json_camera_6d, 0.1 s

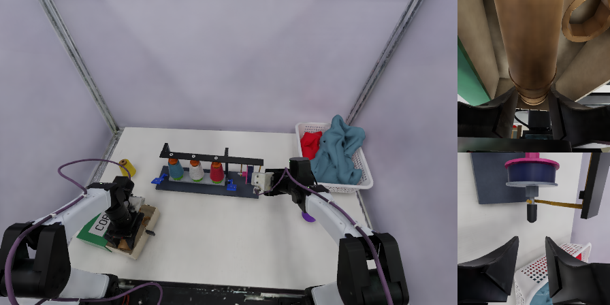R 170 98 863, -48 -8 88, 7 -100 -5, 41. L -356 314 784, -3 72 69, 99 10 -6, 45. Camera 849, 0 -63 -77
{"right": {"position": [0.170, 0.098, 0.863], "rotation": [-0.877, -0.032, -0.479, 0.066, -0.996, -0.054], "gripper": 0.041}, "left": {"position": [-0.356, 0.314, 0.784], "rotation": [0.107, -0.686, 0.720, 0.994, 0.096, -0.055], "gripper": 0.045}}

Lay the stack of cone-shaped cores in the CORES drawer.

{"right": {"position": [0.170, 0.098, 0.863], "rotation": [-0.877, -0.033, -0.479, 0.066, -0.996, -0.053], "gripper": 0.042}, "left": {"position": [-0.357, 0.314, 0.784], "rotation": [0.110, -0.686, 0.719, 0.993, 0.099, -0.058], "gripper": 0.000}}
